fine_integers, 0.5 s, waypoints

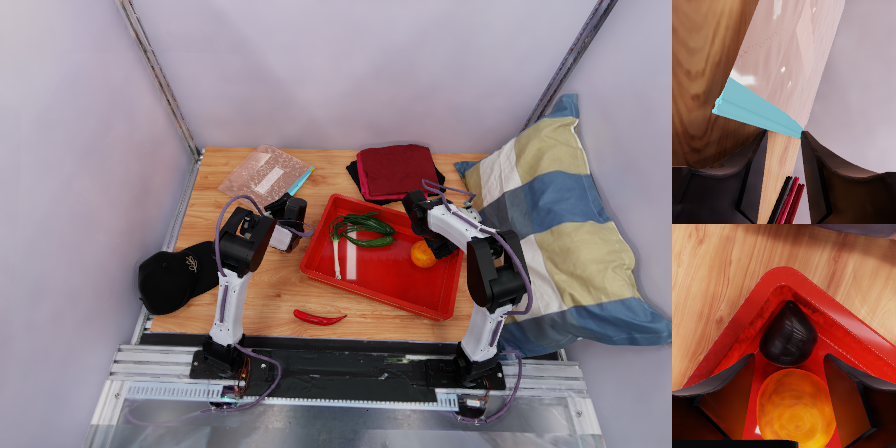R 359 -279 63, 25 -65 -71, -94 -34 -2, 65. L 529 215 23, 81 44 -38, 34 17 92, 32. Camera -166 32 995, 53 1 -85, 3 -100 1
35929,-27935,6340,21031,-14814,8780,6496,52865,21513,2334,11490,19130,12849,3186

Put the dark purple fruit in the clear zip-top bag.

36279,-29162,4072,20998,-14676,8625,2498,54823,23331,2468,10867,19669,13246,0
